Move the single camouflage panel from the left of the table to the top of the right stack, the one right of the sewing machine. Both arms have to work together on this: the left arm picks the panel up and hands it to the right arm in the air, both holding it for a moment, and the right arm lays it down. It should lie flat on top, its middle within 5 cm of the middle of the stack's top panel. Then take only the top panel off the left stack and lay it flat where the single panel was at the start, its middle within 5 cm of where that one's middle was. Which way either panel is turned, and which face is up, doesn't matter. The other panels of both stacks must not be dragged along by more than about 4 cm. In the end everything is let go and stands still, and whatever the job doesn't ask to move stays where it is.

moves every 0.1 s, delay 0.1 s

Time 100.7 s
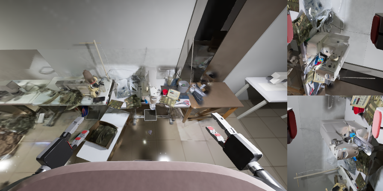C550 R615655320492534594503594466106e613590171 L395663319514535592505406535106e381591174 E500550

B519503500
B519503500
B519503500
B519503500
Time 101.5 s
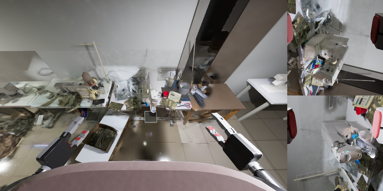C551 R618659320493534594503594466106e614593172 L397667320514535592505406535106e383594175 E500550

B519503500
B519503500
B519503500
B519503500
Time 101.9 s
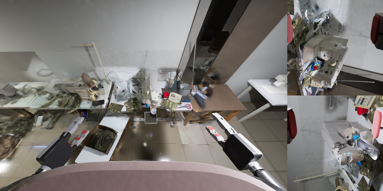C551 R613654317492534594503594466106e611589169 L393662315514535593504406535106e380590170 E500550

B519503500
B519503500
B519503500
B519502500
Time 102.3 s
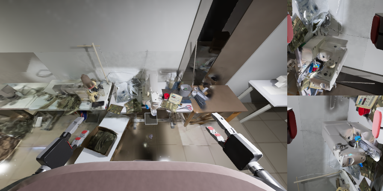C550 R618656328491534594503594466106e617591179 L397664324513535593504406535106e386591179 E500550

B519502500
B519503500
B519503500
B519503500
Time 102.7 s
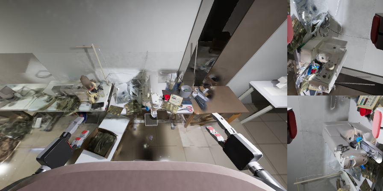C550 R617659324492534594503594466106e616594176 L396667321513535593504406535106e384595177 E500550

B519503500
B519503500
B519503500
B519503500
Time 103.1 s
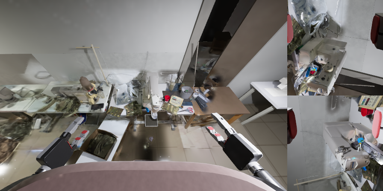C550 R616656320492534594503594466106e614591172 L395664318514535593504406535106e383592174 E500550

B519503500
B519503500
B519503500
B519503500
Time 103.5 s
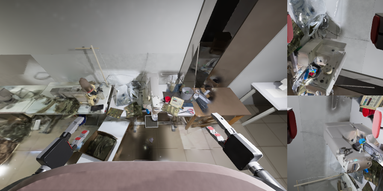C550 R616655324491534594503594466106e615590175 L395663320513535593504406535106e383591175 E500550

B519503500
B518503500
B518503500
B518503500
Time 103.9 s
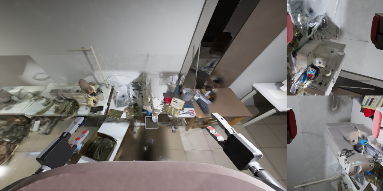C550 R615657320493534594503594466106e612592172 L394665320514535592505406535106e381593175 E500550

B519503500
B519503500
B519503500
B519503500
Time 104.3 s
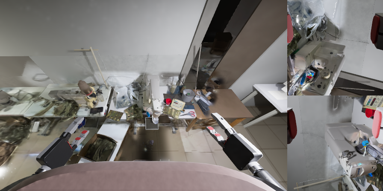C550 R617656322491534594503594466106e616591173 L396664318513535593504406535106e384592174 E500550

B519502500
B519502500
B519503500
B519503500
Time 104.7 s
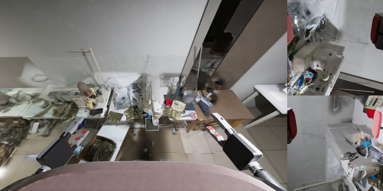C550 R617656320492534594503594466106e615591172 L396664317513535593504406535106e384592173 E500550

B519503500
B519503500
B519503500
B519503500
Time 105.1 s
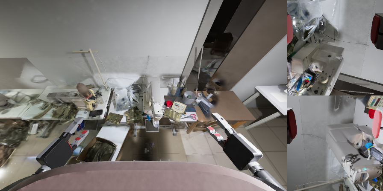C550 R616655327490534593504594466106e617589178 L395663320512535593504406535106e385590175 E500550

B519503500
B519503500
B519503500
B519503500
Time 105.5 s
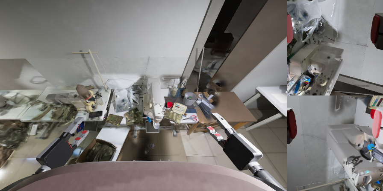C550 R614658319493534594503594466106e611593170 L393666318514535592505406535106e379594174 E500550

B519503500
B519503500
B519503500
B519503500
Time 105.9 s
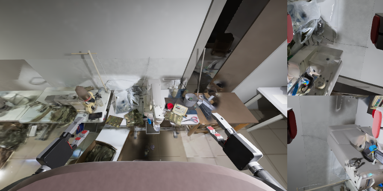C551 R618658322490534593504594466106e619592173 L397666315512535593504406535106e387593170 E500550

B519503500
B519503500
B519503500
B519503500
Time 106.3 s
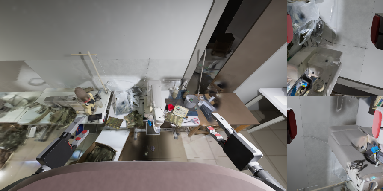C550 R617656324492534594503594466106e615591175 L396664321514535593504406535106e383592177 E500550

B519502500
B518502500
B518503500
B519503500
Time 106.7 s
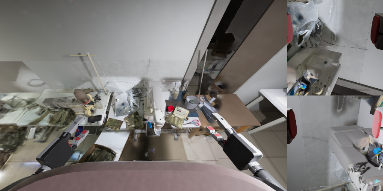C550 R620654321492534594503594466106e618589172 L399662318514535593504406535106e386589174 E500550

B519503500
B519503500
B519503500
B519503500
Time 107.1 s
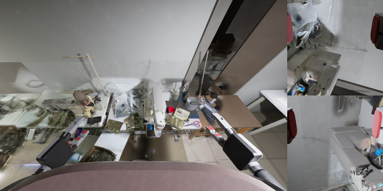C550 R613655318492534594503594466106e611590169 L392663315514535593504406535106e380591171 E500550

B519503500
B519503500
B519503500
B514502500
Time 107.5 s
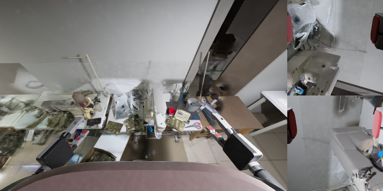C550 R616655322491534594503594466106e615590173 L395664318513535593504406535106e383591174 E500550

B509502500
hold
hold
hold
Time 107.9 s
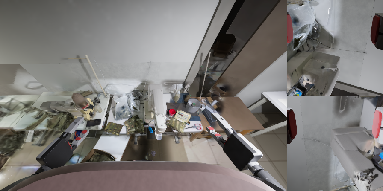C550 R618657322492534594503594466106e616592173 L397665320514535593504406535106e385593175 E500550

R500507500e499507500 L500507500e500507500
R500513500e499514500 L500514500e500514500
R500516500e500519499 L500516501e500519499
R500519500e501521499 L500517500e499521498
R500519500e501519500 L500518500e500519499
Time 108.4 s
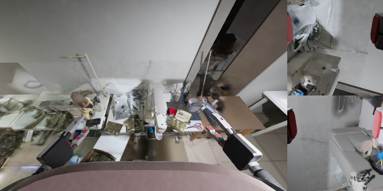C550 R614655323492534594503594466106e613590174 L393662320513535593504406534106e382591175 E500550

R500518500e500518500 L500519500e500518500
R500516500e500519499 L500517500e499518499
R500518500e500520499 L500518500e499520499
R500518500e500519500 L500518500e500518499
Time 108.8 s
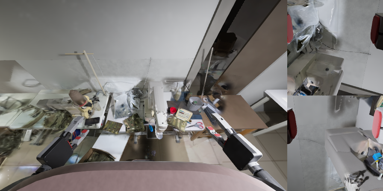C550 R617657322492534594503594466106e615591174 L396664320513535593504406535106e384592175 E500550

R500518499e501519499 L501517500e500519498
R500518500e501520499 L500518500e499520498
R500518500e501519499 L500518500e499519499
R500516501e501520498 L500517500e499519498
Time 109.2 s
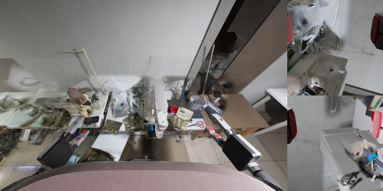C551 R615661320491535593504594466106e614595172 L394668317513535593504406535106e383596172 E500550

R500518500e501521498 L500518500e499521498
R500519500e501519499 L500518500e500519499
R500518500e500518500 L500518500e500518500
R500516500e501519499 L500518499e499518498
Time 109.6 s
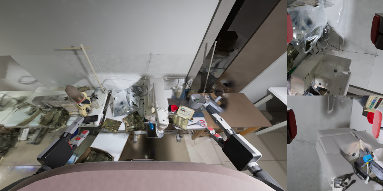C550 R617659317492535593503594466106e615593169 L396666315513535593504406535106e384594171 E500550

R500518500e501520499 L500518500e500520498
R500519500e500519500 L500518500e500519499
R500517500e501520498 L500517500e499519498
R500517500e501521498 L500518500e499521498
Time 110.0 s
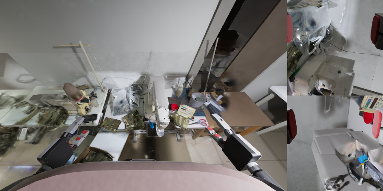C551 R615660321492534594503594466106e613594173 L394667319513535593504406535106e382595174 E500550

R500518500e501519499 L500518500e500519499
R500518500e500518500 L500518500e500518500
R500516500e500519499 L500516500e499518499
R500518500e501520499 L500518500e499520499
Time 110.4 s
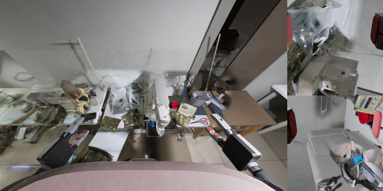C550 R616659320491535593503594465106e614592172 L395666317513535593504406535106e383593173 E500550

R500519500e501519500 L500519500e500519500
R500517500e501519499 L500517500e500519498
R500518500e501521498 L500518500e499520498
R500518500e500519499 L500518500e499519499
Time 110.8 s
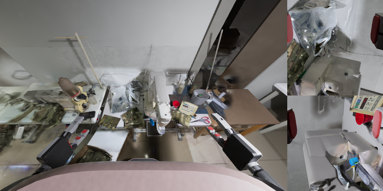C550 R616658321493534594503594466106e612592172 L395665321514535593505406534106e381594176 E500550

R500518500e500518500 L500518500e500518500
R500517500e501519499 L501516500e500519499
R500518500e501520499 L500518500e500520498
R500518500e500519500 L500518500e500519500
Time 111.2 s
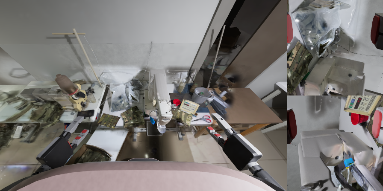C550 R613655325491534594504594466106e612590176 L392662322513534593504406534106e381591177 E500550

R500518499e501519498 L501517500e499519499
R500518500e501521498 L500518500e499521498
R500518500e501520499 L499518500e500519499
R500518500e500518500 L500518500e500518500
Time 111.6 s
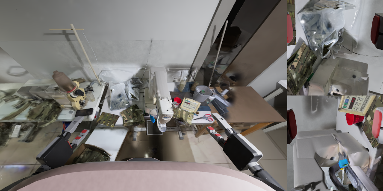C550 R614659321492534594503594466106e612594172 L393667318513535593504406535106e381595173 E500550

R500517500e501519499 L501517500e499519499
R500518500e501520499 L500518500e499520499
R500518500e500519500 L500518500e500519500
R500517500e501519499 L500516501e500519498
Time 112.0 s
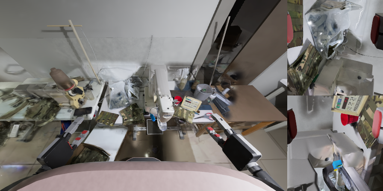C550 R616658319493535594503594466106e612593171 L395666320514535592505406535106e382593176 E500550

R500518500e501521499 L500518500e499521498
R501518500e500519499 L500519499e499519499
R500518500e500518500 L500518500e500518500
R500517500e501519499 L500517500e500519499
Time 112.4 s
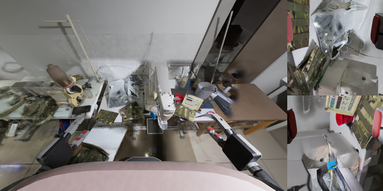C550 R616658328491534593503594466106e616592180 L395665323512535593504406535106e385593179 E500550

R500517500e501520499 L500518500e500520499
R500518500e500519500 L500518500e500519500
R500517501e501520499 L500517500e499519499
R500518500e501521499 L500518500e499521498
